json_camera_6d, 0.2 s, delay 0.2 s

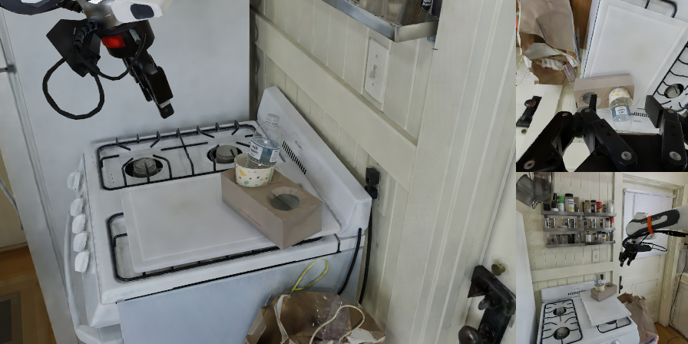R -166 -114 908, 23 69 69, -52 -51 68, 61. Camera 779, 1 -84 -55
{"arm": {"position": [-0.166, -0.114, 0.908], "rotation": [-0.821, 0.516, -0.243, -0.523, -0.511, 0.682], "gripper": 0.061}}

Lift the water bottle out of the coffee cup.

{"arm": {"position": [-0.117, -0.142, 0.955], "rotation": [-0.823, 0.524, -0.218, -0.502, -0.493, 0.710], "gripper": 0.062}}
